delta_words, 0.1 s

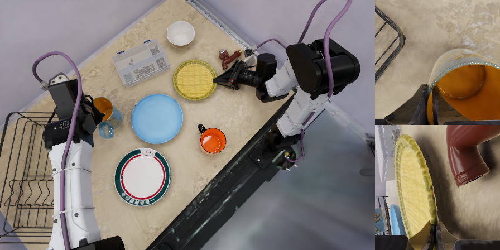R 113 746 370, -82 38 43, 41 91 -2, 5. L -313 622 180, -45 78 43, 73 4 68, 6. Camera 767, -1 97 24, 100 1 0

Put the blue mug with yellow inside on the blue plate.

R down 2 near 1 tipnear 1 cw 1 tipright 1 close 5 L right 1 down 3 near 1 tipaway 0 close 6
